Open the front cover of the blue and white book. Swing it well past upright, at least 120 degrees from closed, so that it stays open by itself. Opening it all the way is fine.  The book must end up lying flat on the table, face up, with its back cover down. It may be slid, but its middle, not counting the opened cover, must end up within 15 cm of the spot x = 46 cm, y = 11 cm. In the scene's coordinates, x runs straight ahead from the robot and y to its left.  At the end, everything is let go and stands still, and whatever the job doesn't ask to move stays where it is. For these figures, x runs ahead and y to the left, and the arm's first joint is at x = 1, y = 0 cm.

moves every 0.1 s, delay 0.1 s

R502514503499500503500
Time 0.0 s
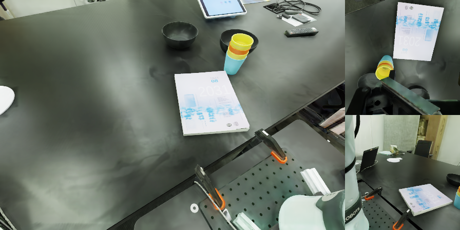C554 R550506339493599514402496479089e590447216

R504529506498500507500
R505540510497500509500
R506547511497500511500
R505548512497499512500
R503547511497499512500
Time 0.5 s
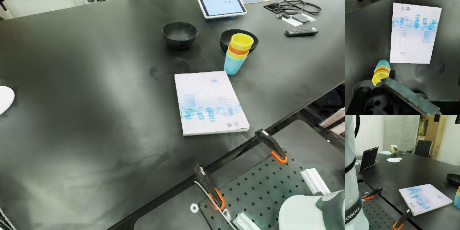C554 R552518341486598511403488481089e591446218

R503546511497499512500
R502546511497499512500
R502545511497499511500
R503546511497499511500
R503547511497500511500
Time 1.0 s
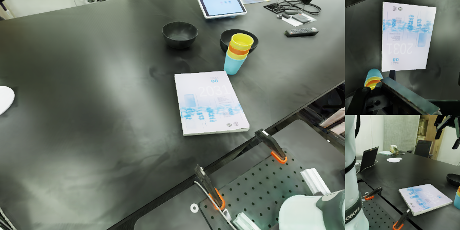C554 R554537345470595505406472482089e592443227

R503547511498500511500
R503547511498500511500
R503548511498499511500
R503547511497499511500
R504548512497500510500
